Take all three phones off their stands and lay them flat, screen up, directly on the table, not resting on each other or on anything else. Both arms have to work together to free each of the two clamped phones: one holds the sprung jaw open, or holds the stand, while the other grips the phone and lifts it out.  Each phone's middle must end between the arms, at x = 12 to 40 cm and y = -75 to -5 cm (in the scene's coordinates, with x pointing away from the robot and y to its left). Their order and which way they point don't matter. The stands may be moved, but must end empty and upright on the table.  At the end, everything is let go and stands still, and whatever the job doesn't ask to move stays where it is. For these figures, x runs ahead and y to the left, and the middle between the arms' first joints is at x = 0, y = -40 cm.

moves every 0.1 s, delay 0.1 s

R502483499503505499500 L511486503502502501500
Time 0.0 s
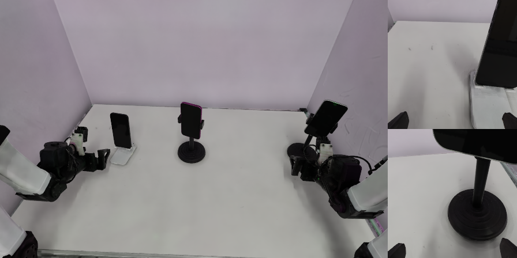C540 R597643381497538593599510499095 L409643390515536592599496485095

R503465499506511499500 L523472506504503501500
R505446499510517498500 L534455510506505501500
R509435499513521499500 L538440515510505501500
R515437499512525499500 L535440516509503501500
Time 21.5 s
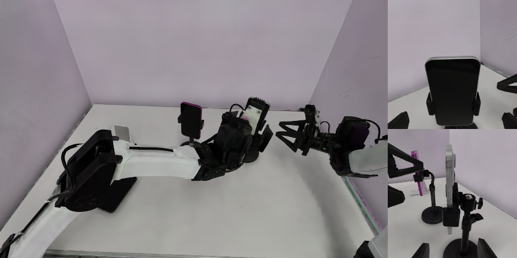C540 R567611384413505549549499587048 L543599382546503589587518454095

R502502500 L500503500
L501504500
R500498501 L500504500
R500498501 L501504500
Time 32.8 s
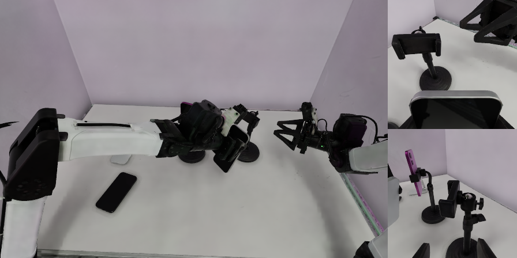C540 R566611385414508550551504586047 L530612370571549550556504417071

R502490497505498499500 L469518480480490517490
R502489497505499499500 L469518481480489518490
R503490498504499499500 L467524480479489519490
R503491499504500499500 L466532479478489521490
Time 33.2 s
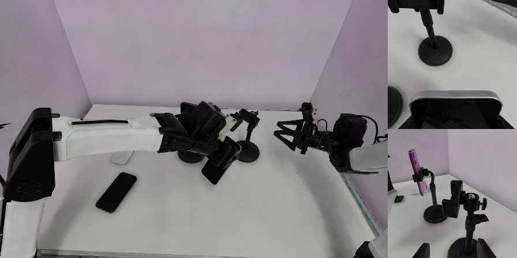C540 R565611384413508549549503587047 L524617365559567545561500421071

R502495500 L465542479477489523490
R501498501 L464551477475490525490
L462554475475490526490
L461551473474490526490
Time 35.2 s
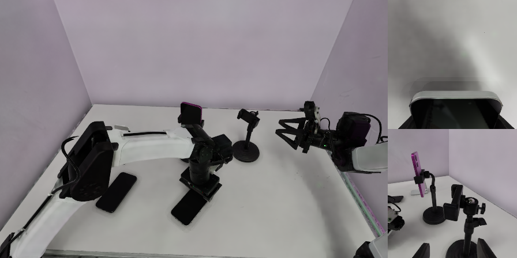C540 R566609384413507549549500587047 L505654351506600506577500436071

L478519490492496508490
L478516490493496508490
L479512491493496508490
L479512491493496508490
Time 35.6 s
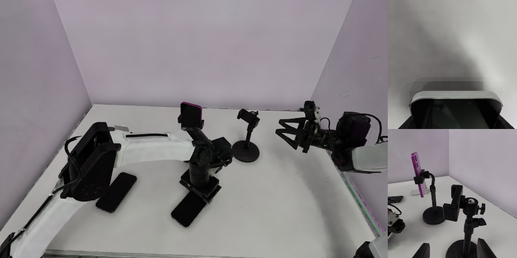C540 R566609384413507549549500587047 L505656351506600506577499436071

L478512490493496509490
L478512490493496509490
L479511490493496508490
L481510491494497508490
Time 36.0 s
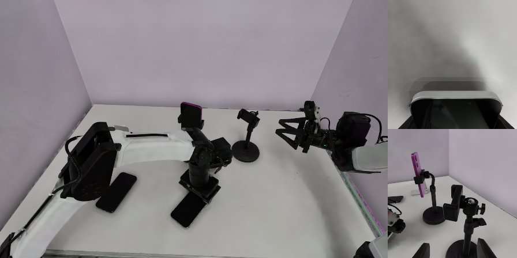C540 R566609384413507549549500587047 L503657350504600505578500438071

L486507493495498506490
L493503495497500503490
L497501497
L499501498
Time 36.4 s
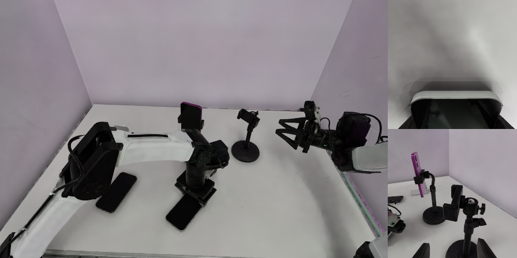C540 R566609384413507549549500587047 L500659349500600501580500440071

L499501498
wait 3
L499501499500501501525
L499500499500501501525
L499500499500500501524
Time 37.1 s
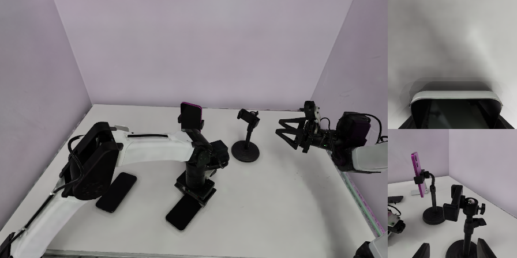C540 R566609384413507549549500587047 L500659349500600500580500440071

hold
L504500502
L504500502
L504500502
L504485504505500496500
L504470505509500494500
L503461506511500492500
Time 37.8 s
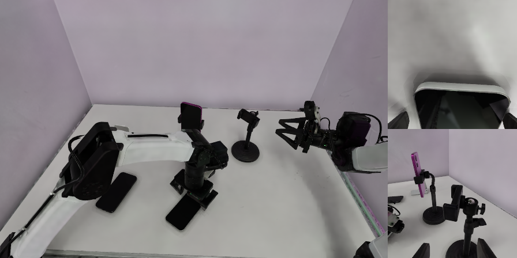C540 R566609384413507549549500587047 L498659348497600499580502440095

L501452512517499489500
L503445519523498485500
L503444524527497483500
L505445528530497481500
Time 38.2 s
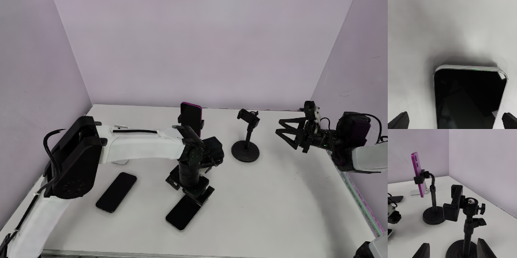C540 R566609384413507549549500587047 L495652349502600508580503440095

L507448530531496481500
L507450531531496481500
R490491499497499494500 L508449531532495480500
R481481498494498487500 L508447531532495480500
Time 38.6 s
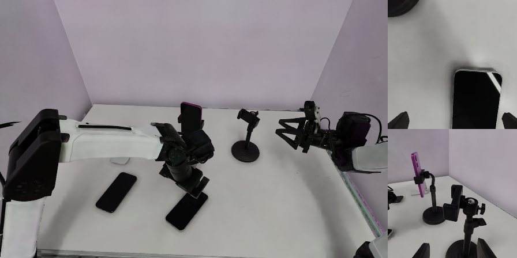C540 R566609384413508549549500587047 L493643354514594530581507442095

R470470496492498480500 L508445531532496479500
R463465490491497475500 L509442531533496479500
R460482487487497475500 L508444529532496480500
R461503487483499475500 L507445527530496481500
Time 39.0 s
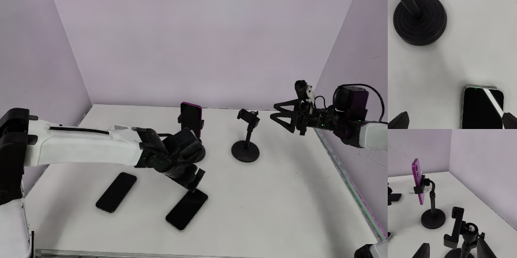C540 R559596386414518548548493588047 L492637359523585548584508446095

R465517487481500477500 L508447524527497483500
R463524488484500481500 L507448523525497483500
R462526492488500485500 L506448522525497484500
R459526493491499487500 L503449520524497484500
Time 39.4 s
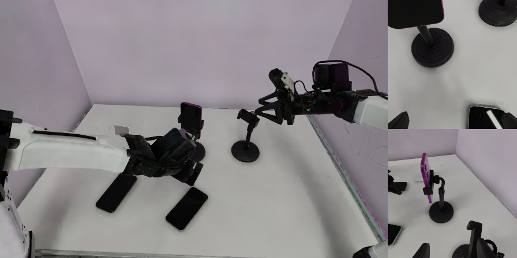C540 R545591384419541542544493590047 L492630364531569565585510449095

R469518496494500491500 L503453517521497486500
R469514500497500495500 L502451517521496485500
R467514500 L502449517521496485500
R459517501500500500500 L500448518522496484500
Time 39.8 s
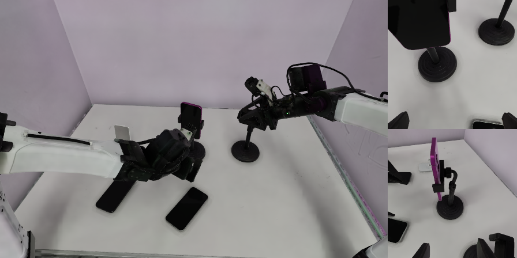C540 R534598383423552538541495591047 L493625367535558574586511450095

R463512502 L500451515520497485500
R463512504503500504500 L499449516521496485500
R465513505504501505500 L497447517521496484500
R463515505504500506500 L495446518522495484500
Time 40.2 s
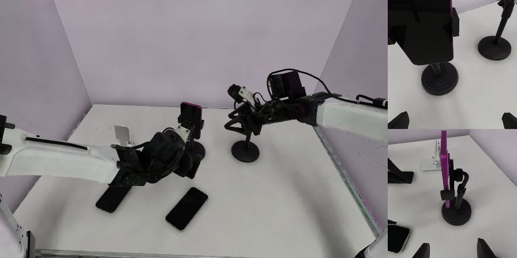C540 R524603383423553536540495592047 L493621369539546580587511451095

R468517500503500505500 L494449516519495485500
R479513500502500504500 L493446518521495484500
R490506500502501503500 L492444518521495483500
R494501500502500503500 L490445517521495483500
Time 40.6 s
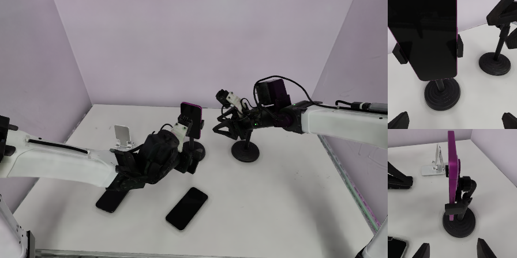C540 R516607383422550537540494592047 L493616372541533585587511453095

R495502498 L491450514519495485500
R495504497 L492453512517495486500
R495504497 L492457511515495487500
R496505497 L491462511514495488500
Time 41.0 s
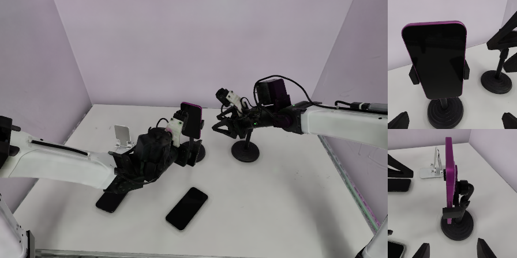C540 R516606384422549538540493591047 L493610375543521588589510455095

R498504498 L490466511513495489500
R498502498 L490470510512496490500
R498501498 L491473510511496491500
R498501498 L491476508510496492500
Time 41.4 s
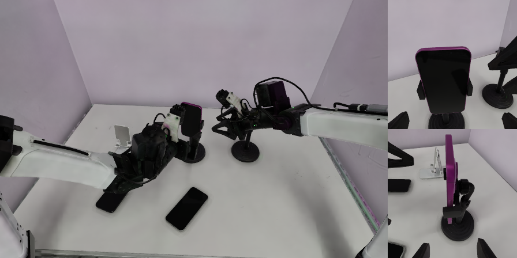C540 R515607384421548539541494591047 L492604377542510590590508457095

R499501498 L493479506508497493500
L493482504506497494500
L493483504505497494500
L493485504504497495500
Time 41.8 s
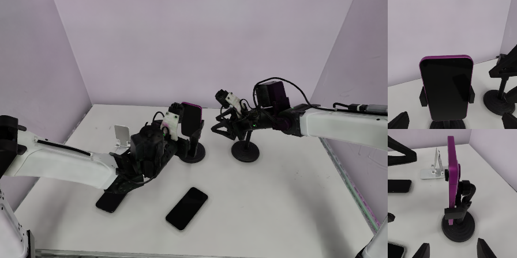C540 R515607384421548538540494591047 L492602378542505591590507458095

L493485504504497495500
L493487503504497496500
L495489502503498496500
L497492501502499497500
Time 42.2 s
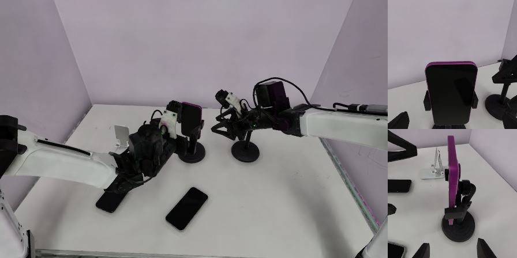C540 R515607384421548538540494591047 L491600379540502591591506459095

L498494500
L499497499
L500498499
hold
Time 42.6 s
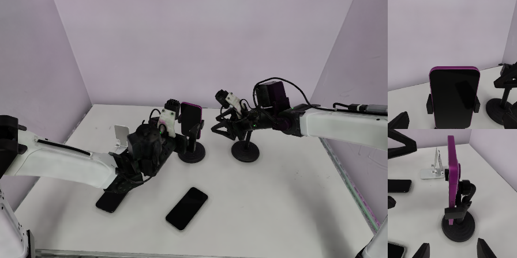C540 R515607384421548538540494591048 L491599379540500592592505460095

hold
L500498499
L500498499
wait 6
L501502500
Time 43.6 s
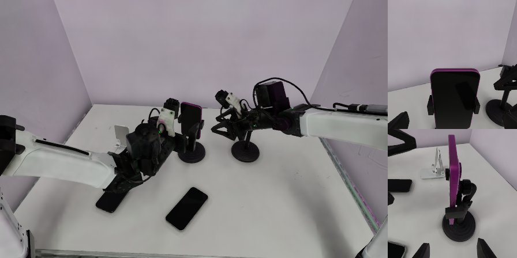C540 R515607383421548538540494591048 L490598379540499592592505460095

L501502500
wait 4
L505499511502499500500
L510497522503498499500
L515495533504497498500
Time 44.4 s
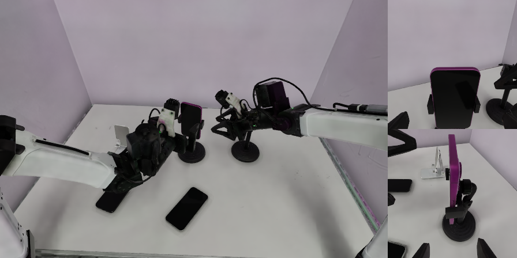C540 R515607383421548538540494591048 L490598380539500592592505461095

L519495540505497498500
L517496535505498498500
L515495529505499498500
L511495518505501498500
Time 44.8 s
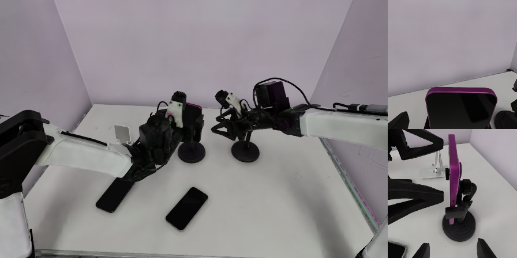C540 R515607383421548538540494591048 L494598390535498594594505465095

L509494510504502498500
L507496505503502499500
L507496504503502499500
R491504506501499503500 L506497504503501499500
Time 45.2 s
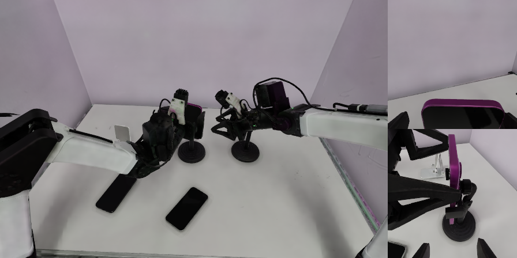C540 R515607383421548538540494591048 L495598393534496594594505466095

R482508511501498506500 L506497504503501499500
R473511515502497508500 L505498504502501499460
R467510518503496510500 L503499502501501499460
R468499516505497510500 L501499501500501499460
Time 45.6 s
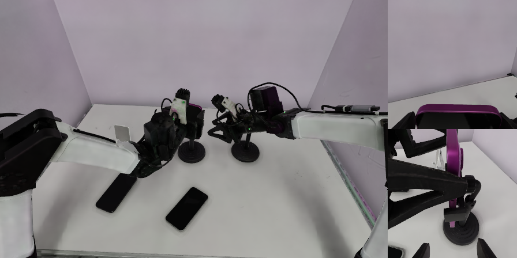C540 R511614385419548535538497592048 L496597393536494593593505465076

R471487516507498511500 L500499501500500499460
R479475514508499510500 L500499501500500499460
R485469513508500509500 L500499501500500499460
R490471510507500508500
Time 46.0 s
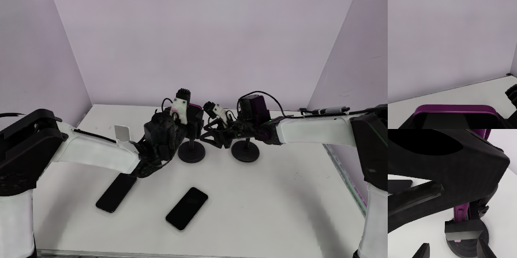C540 R505619387417545533536499593048 L497597393536494593593506464071

R492475509506500506500
R493478508505500505500
R494480507505500505500
R494482507504500504500
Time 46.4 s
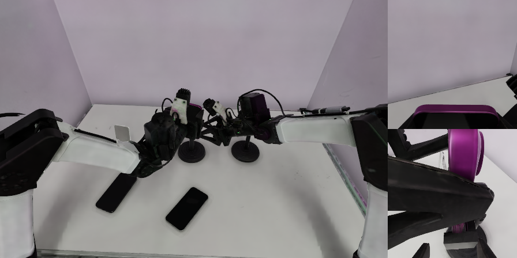C540 R504616388416541534536497593048 L497597394536494593593506464071

R496489504503500503500
R498496502501500501460
R499501500500500500460
R500503499499500499467
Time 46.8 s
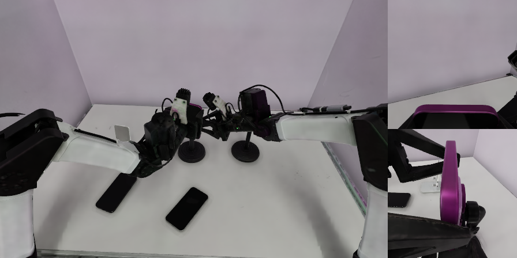C540 R503612390414537536536495593029 L497597394536494593593506464071

R500503499499500499477
R500503499499500499477
R500503499499500499477
R507507498498501499490 L491500505500496500490
R514510498496502498490 L482501510500491502490
R521513496495502497490 L473502514500488503490
R528517494494503496490 L465503518500486504490
R528517493494503496490 L465503518500488504490
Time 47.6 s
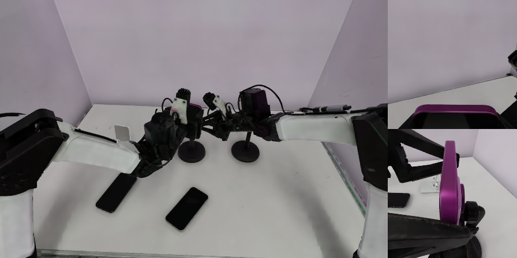C540 R503612390414537536537495593024 L497597394536494593593506464071

R529518493493503495490 L463502517499491504490
R527518493492502494490 L462503517499497505490
R525518493492502494490 L460503516500504505490
R524518492493502494490 L460503513500509506490
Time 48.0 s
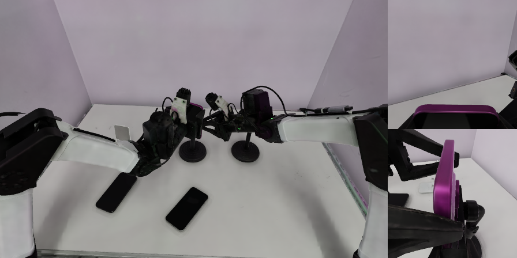C540 R505612390414536537538495592024 L498597394543494590590506457071

R523518492493501494490 L460502513500511505490
R524517493493501495490 L463501511500513506490
R525516494493501495490 L466501509500515506490
R519514497494501496490 L473501503500515505490
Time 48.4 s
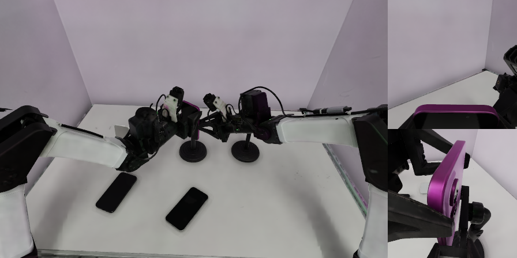C540 R503612389414536537537494593025 L496597394561494579579505439071

R513511499495500496490 L480501497500515504490
R506509502495500497490 L486500493500511504490
R498506504496500497490 L492499492500508503490
R493504505497500498490 L495498489500504502490
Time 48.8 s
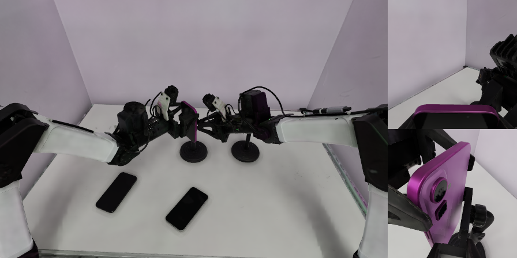C540 R502612389414536536536494593026 L496598391577495564564506423071

R491503505 L495496487501502501490
R494503504 L496492476
R496504503 L495487467
R499504501 L495483470
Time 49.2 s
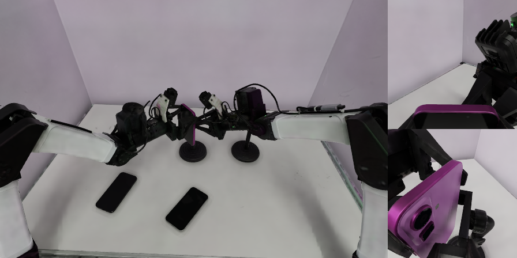C540 R500611391414536535535495593025 L494600390578499562562505422071

R500504501 L495477470504500499490
R501504501 L493478474504499499490
R501504501 L491485475
R501504500 L491488476
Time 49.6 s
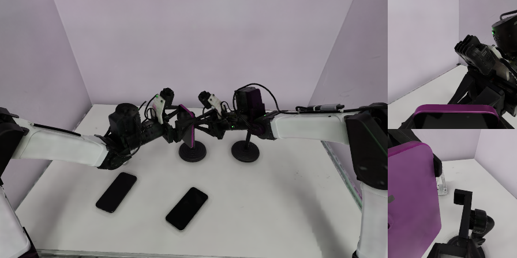C540 R500611391414537535535495593025 L494596385579497561561505421071

R501504500 L493489479
R501505500 L493491482
R501505501 L493491483
R502505500 L493492483
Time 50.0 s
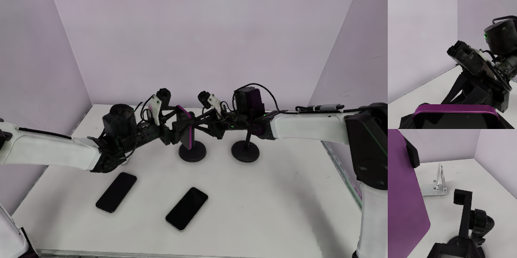C540 R499611391414537535536495593025 L492594380579497561561505421071

R502504500 L493491482
R502504500 L495491484
R502504500 L496492486
R502504500 L497494489
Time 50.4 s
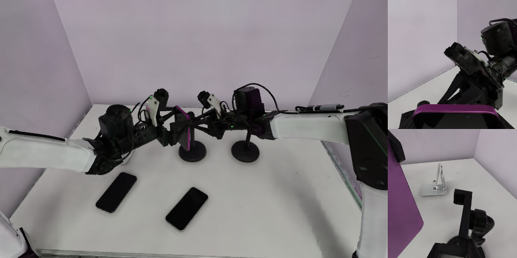C540 R499611391414537535536495593025 L491593378579497561561505421071

R502504500 L496496490
R502504500 L496496490
R502504500 L497496490
R501504499 L497494492
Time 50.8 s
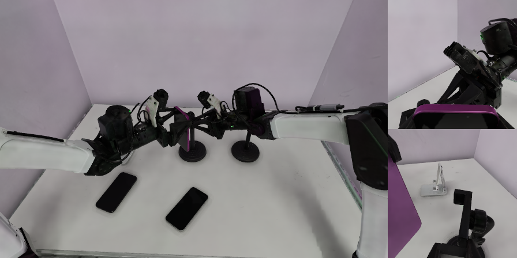C540 R499611391414537535536495593025 L490593377579498561561505421071

R501504499 L498494496
R501504499 L498497499
R501504499
R501504499
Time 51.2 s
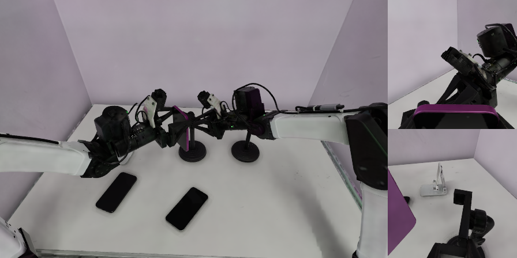C540 R499611391414537535536495593025 L490591375578496562562507422071

R501504499
R501504499
R501504499
R501504499499500500523 L497508497494499503490
R501503499500500500523 L494517494489497506490
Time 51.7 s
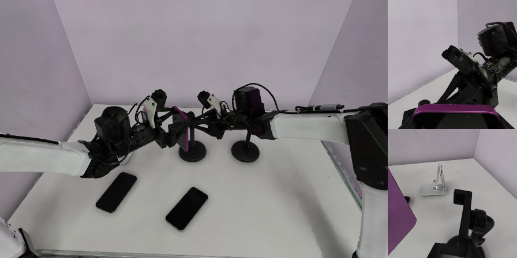C540 R499611391414537535536495593025 L490592375578497562562507422071

R514497495499500500522 L490524492484496510490
R524483491503499502500 L489529491481494512490
R526471491505499504500 L489529494482494511490
R532450490509498506500 L489533495480494512490
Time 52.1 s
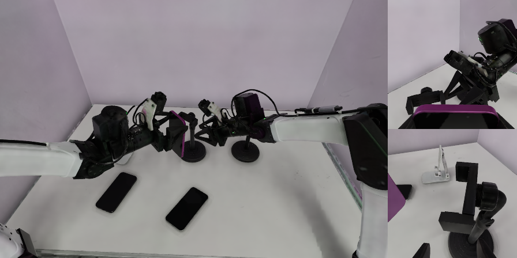C540 R503620388418546532538502593047 L487595373576508564564505423071

R534434491513497508500 L489535495479493512490
R530438489513496508500 L490529496481494510490
R519451492512496507500 L490525494480493511490
R507465495511495506500 L489522494480492511490
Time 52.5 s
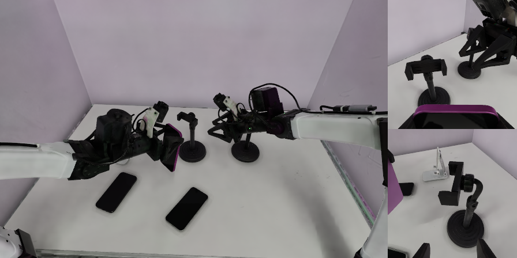C540 R513611385418545535540502592047 L484606370570529565568501426071

R501476497510495505500 L488521493478491512490
R500477498510495505500 L486524492476491513490
R500476499510496506500 L484528491475490514490
R499474500510496506500 L483531490474490515490
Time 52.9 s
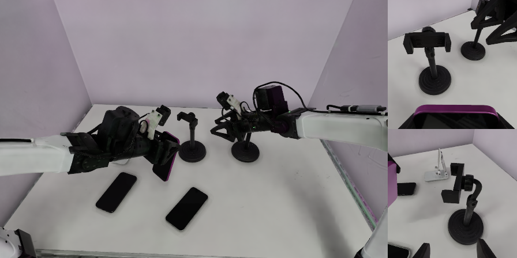C540 R514610384417545534539502592047 L481611368562547562572497431071

R499474502510497506500 L483536488474490517490
R499473503510498506500 L483541487472490518490
R499477503509499505500 L482544487472490519490
R499485503506499503500 L481544485471489519490
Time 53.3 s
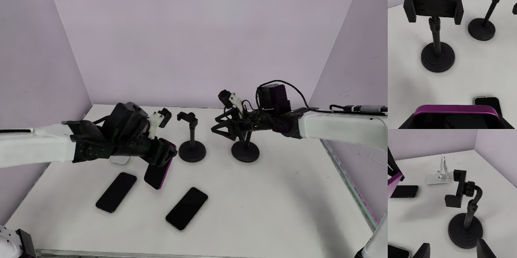C540 R514606384415541533536499593047 L478617366551566555577493437071

R499495502503500501500 L480542484472489519490
R500502502 L479541483472489519490
R500504502 L477541482472489519490
R500505502 L476541481471489520490
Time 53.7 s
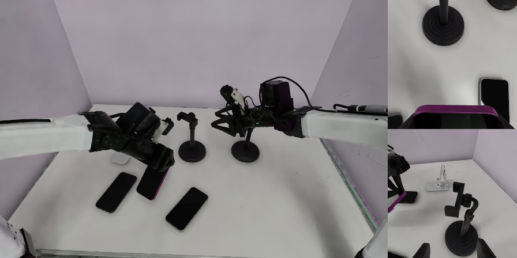C540 R514602384414537535535495593047 L475626363536583543583493445071

R500505502 L475540479471490520490
R500505502 L475539478471490520490
R500505502 L473540476470489519490
R500505501 L471540476470488519490
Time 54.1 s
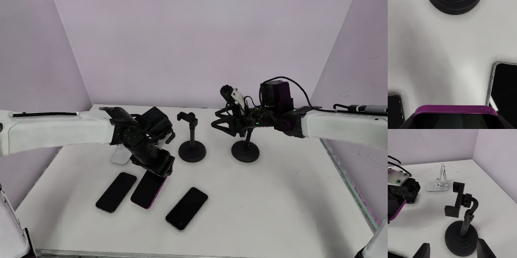C540 R514602384414537535535495593047 L472635361519594527587496451071

R500505501 L472542477473489517490
R500504501 L475541479477491514490
R500504501 L479536480481493511490
R500504501 L482529483485494509490
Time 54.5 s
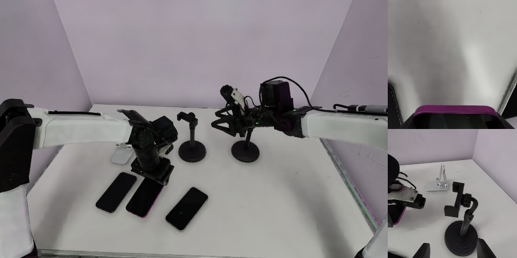C540 R514602384414537535536495593047 L468646358507599512590499457071

R500504501 L483526484487494508490
R500504500 L483525485488495507490
R500503500 L484526485489495507490
L483526485489495507490
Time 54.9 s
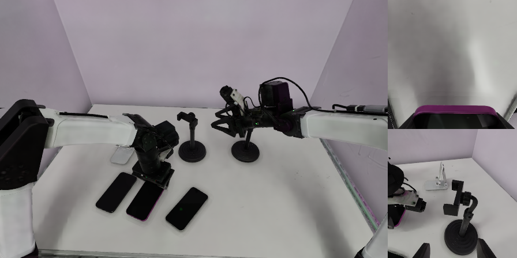C540 R514603384414538535536495593047 L468650357505599509591500458071

L484525486489495506490
L484523486490495506490
L484523486490496506490
L484521486490496506490
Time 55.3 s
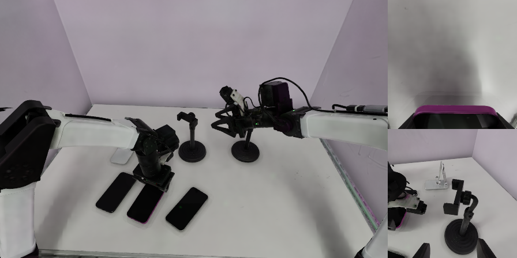C540 R514604384414538535536496593047 L468653357504600508591500458071

L483519486489496507490
L483516486489496507490
L483515485489496507490
L483513486490496506490
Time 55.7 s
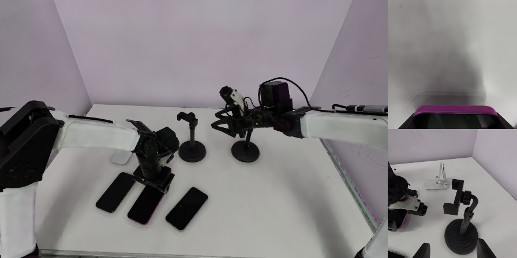C540 R514604384414538535536496593047 L468655357504600508591499458071

L484513486490496506490
L484512486490496506490
L486509486492497506490
L489504488494498505490
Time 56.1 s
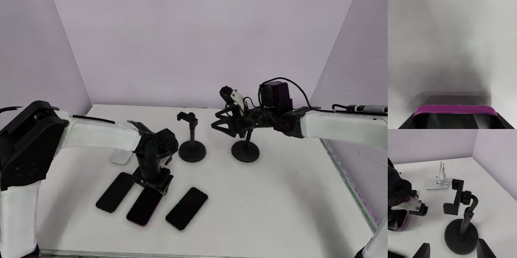C540 R514604384414538535536496593047 L466658356502600504592500461071

L493500491496499503490
L496499495
L499499498
hold
